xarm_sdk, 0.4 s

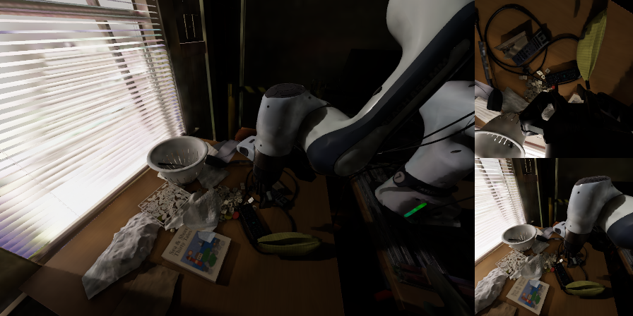R 480 162 165, 3 -1 -100, -34 94 -2, 50. Camera 476 481 596, 20 -74 -64, -97 -26 1
arm.set_servo_cartesian([480.3, 161.9, 165.0, -178.7, 1.5, -160.0])
arm.set_gripper_position(485)

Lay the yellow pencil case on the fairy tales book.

arm.set_servo_cartesian([396.1, 209.4, 141.0, -179.8, 1.0, -162.4])
arm.set_gripper_position(483)
